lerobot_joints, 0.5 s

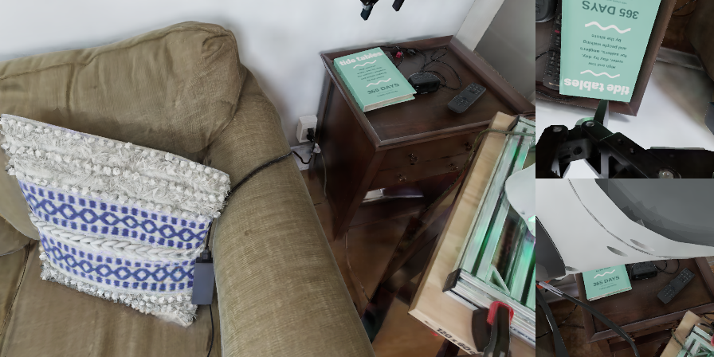R joints -18 0 -4 -146 -6 158 10, 472 -193 246, 20 -12 -97, 46 89 -2, 87. Camera 245 542 593, 35 -45 -82, -79 -61 0
{"j1.pos": -18.3, "j2.pos": -0.5, "j3.pos": -4.0, "j4.pos": -146.1, "j5.pos": -5.7, "j6.pos": 158.5, "j7.pos": 10.0, "grip.pos": 100}

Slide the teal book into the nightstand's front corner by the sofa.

{"j1.pos": -19.4, "j2.pos": 28.5, "j3.pos": -10.0, "j4.pos": -121.8, "j5.pos": -9.7, "j6.pos": 161.9, "j7.pos": 18.5, "grip.pos": 100}
